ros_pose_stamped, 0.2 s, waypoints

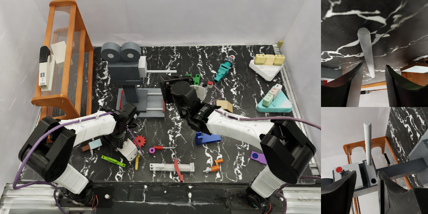R 371 19 215, 93 24 -28, -29 0 -96, 34. L 248 237 16, 17 21 -96, -73 68 2, 33. Camera -172 -4 921, 52 4 -85, 2 -100 -4
right_pose: {position: {x: 0.3713, y: 0.0190, z: 0.2155}, orientation: {x: -0.616, y: 0.512, z: -0.350, w: 0.485}}
right_gripper: {position: 0.0338}
left_pose: {position: {x: 0.2475, y: 0.2375, z: 0.0157}, orientation: {x: -0.395, y: 0.909, z: 0.061, w: 0.119}}
left_gripper: {position: 0.0328}

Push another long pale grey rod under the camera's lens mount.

right_pose: {position: {x: 0.3713, y: 0.0190, z: 0.2155}, orientation: {x: -0.617, y: 0.512, z: -0.349, w: 0.486}}
right_gripper: {position: 0.0345}
left_pose: {position: {x: 0.2507, y: 0.2354, z: 0.0138}, orientation: {x: -0.400, y: 0.907, z: 0.052, w: 0.121}}
left_gripper: {position: 0.0318}
